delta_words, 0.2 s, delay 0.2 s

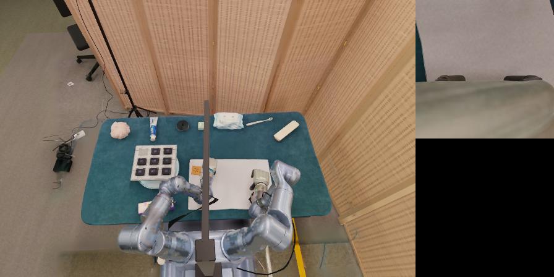R 227 1204 474, -46 88 10, 22 0 98, 57, tips -21 88 126, -35 133 145, -32 80 87, -47 77 77, -62 78 66. L 10 1272 573, 12 99 -1, 22 -2 98, 44, tips 0 88 124, 17 128 143, 24 77 98, 36 78 78, 52 78 69. Camera 1287, -1 85 53, 100 1 0

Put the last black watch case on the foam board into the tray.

R right 0 tipaway 0 open 4t500501499i500499500 L left 2 tipaway 0 open 7t500500499r500500500
